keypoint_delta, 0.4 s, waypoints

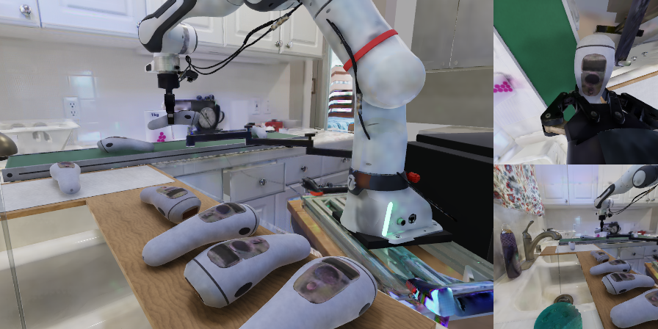R -275 83 1070, 1 100 2, 23 2 -97, 55. Camera 237, 0 22 97, 100 0 0

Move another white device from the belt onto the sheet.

R484498430494501450501498540
